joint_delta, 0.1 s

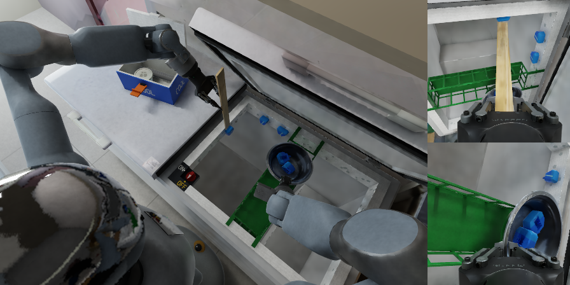R joints -117 -69 46 115 59 -20 20, 531 -151 0, 61 14 -78, 74 24 63, 9. L joints 104 37 -65 -90 115 2 -52, 539 181 203, 22 -64 -73, 96 3 27, 30. Camera 117 -136 883, 36 31 -88, 65 -76 0

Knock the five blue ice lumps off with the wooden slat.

R483467544493533472501493 L500500500500500500500470
